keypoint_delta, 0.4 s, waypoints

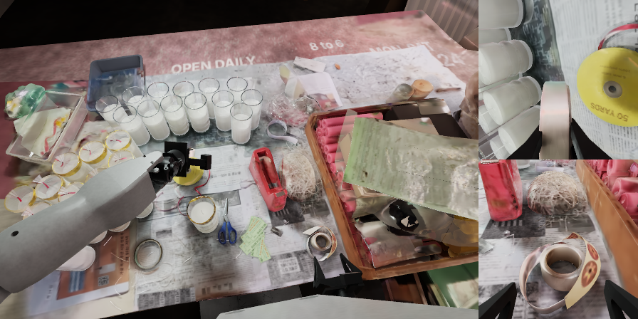R 263 747 70, -11 33 94, 99 0 12, 76. L -180 674 382, 5 77 63, -7 63 -77, 20. Base. Head -10 62. Camera 802, 0 88 47, 100 0 0

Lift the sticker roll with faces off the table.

R501510519494499500503499502 L497531507501486518498511487
